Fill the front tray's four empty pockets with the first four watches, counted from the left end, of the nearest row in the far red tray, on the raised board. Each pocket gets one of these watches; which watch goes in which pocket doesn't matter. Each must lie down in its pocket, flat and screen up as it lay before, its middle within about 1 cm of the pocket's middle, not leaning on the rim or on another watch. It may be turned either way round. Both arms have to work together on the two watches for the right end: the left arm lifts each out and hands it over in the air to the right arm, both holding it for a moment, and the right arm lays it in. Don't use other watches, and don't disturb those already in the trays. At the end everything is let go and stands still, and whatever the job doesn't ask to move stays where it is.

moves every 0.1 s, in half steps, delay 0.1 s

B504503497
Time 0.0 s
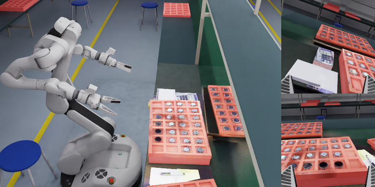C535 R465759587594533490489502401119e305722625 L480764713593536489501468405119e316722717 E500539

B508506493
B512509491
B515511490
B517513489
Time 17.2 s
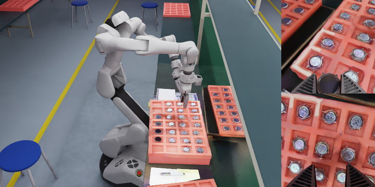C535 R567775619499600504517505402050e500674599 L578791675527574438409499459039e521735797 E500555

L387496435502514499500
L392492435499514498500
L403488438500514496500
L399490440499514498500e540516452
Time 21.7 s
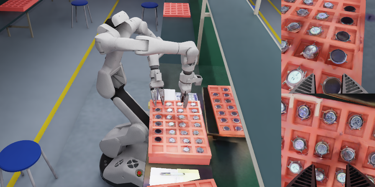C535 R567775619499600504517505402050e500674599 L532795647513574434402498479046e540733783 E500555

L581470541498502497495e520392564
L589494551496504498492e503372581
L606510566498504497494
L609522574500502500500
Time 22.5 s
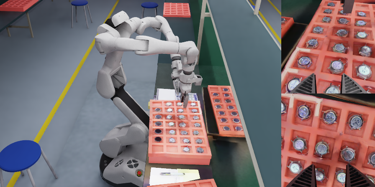C535 R567775619499600504517505402050e500674599 L573788666512568428401501484043e538696802 E500555

L609522571498502501500e487526510
L611520570497502502500e491554508
L622506562494500501500
L628498559492500498500
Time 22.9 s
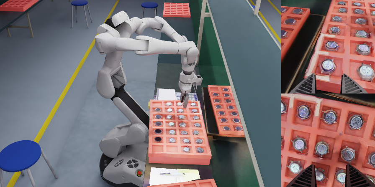C535 R567775618499600504517505402050e500674599 L591792679509567427401499487043e536698803 E500555

L636488556491502496500e518556478
L633488556491502496500e525564467
L626486548489500497500
L623486547491500496500
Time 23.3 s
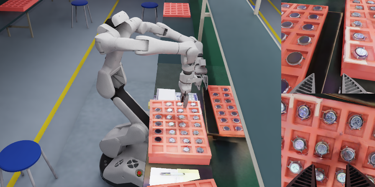C535 R567775618499600504517505402050e500674599 L617795694507564423401498489043e541709797 E500555

L607482538493500495500
L589480528493500495500
L563494515
L549504502
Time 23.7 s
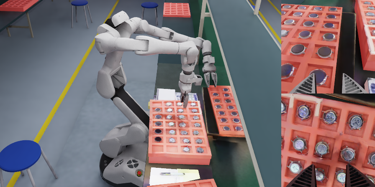C535 R567775618499600504517505402050e500674599 L635795702507561421400499490043e550713786 E500555

L529510490
L515512482e525494467
L503510489e516494479
L511496503
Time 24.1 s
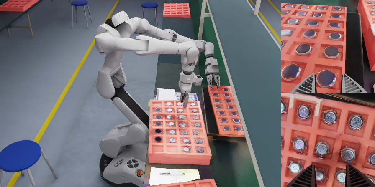C535 R567775618499600504517505402050e500674599 L639798700507560420400499491043e555713779 E500555

L505496504
hold
hold
L499504503
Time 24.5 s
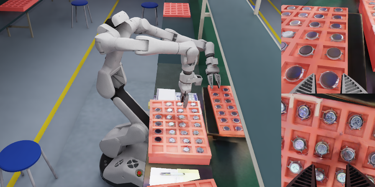C535 R567775618499600504517505402050e500674599 L640796700508560420400500490043e556713779 E500555

L499504503
L499504503
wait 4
L501510493
L503518485
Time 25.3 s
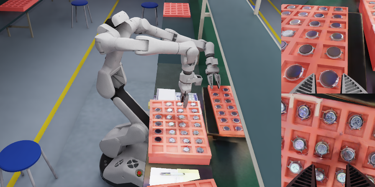C535 R567775618499600504517505402050e500674599 L640798700508560421400500490043e556713778 E500555

L504524475
L506524469
L505520472
L505514476e518498467
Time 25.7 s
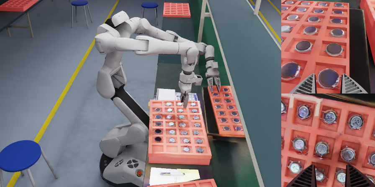C535 R567775618499600504517505402050e500674599 L640803697508561421401499490043e557715775 E500555

L504508482e516494472
L506502490
L503500494e507502484
L502500496
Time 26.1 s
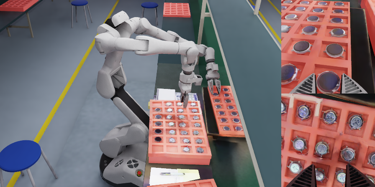C535 R567775619499600504517505402050e500674599 L641806694508560420400500490042e559714771 E500555

Le503502489
hold
hold
hold
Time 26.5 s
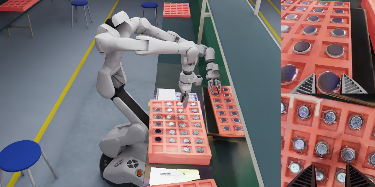C535 R567775619499600504517505402050e500674599 L641806694508560420401500490042e560714770 E500555

L499498498498502501495
L499498498498502501495
L501500497500500500492
L499500498500500500492
L498502501500500500495
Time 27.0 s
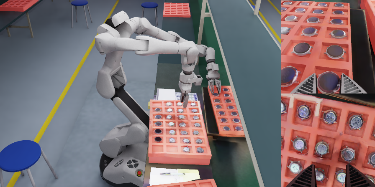C535 R567775619499600504517505402050e500674599 L641805693507560420400500491039e560714769 E500555

L501500502500500500506
hold
hold
hold
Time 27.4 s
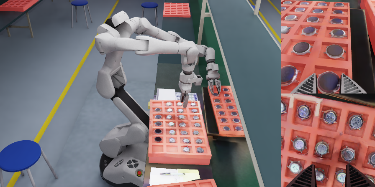C535 R567775619499600504517505402050e500674599 L641806693507560420400500491039e560714769 E500555

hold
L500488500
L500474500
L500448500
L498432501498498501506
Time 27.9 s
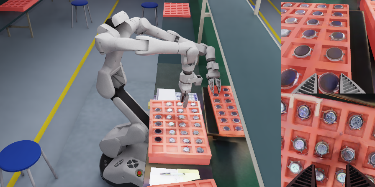C535 R567775619499600504517505402050e500674599 L641803693507560420400500491036e560713771 E500555

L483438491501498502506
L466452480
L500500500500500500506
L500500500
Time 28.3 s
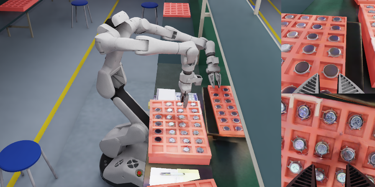C535 R567775619499600504517505402050e500674599 L639790691508560420401500490029e555708782 E500555

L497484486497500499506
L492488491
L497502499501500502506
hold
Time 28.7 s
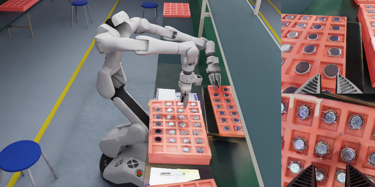C535 R567775619499600504517505402050e500674599 L639789690508559420400501490024e555708782 E500555

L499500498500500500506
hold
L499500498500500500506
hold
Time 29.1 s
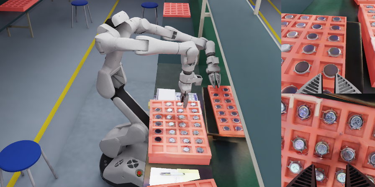C535 R567775619499600504517505402050e500674599 L639789690508559420400500490019e555708782 E500555

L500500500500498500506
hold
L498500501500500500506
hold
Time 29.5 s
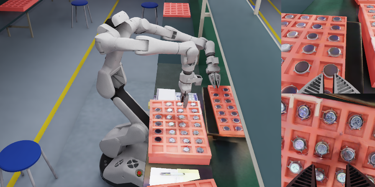C535 R567775618499600504517505402050e500674599 L639789690509559420401500490014e555708782 E500555

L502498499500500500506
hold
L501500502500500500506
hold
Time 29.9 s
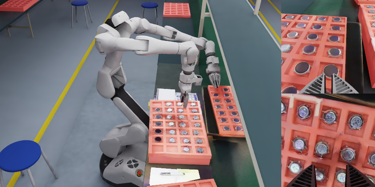C535 R567775618499600504517505402050e500674599 L639789690509559420401500490009e555708782 E500555

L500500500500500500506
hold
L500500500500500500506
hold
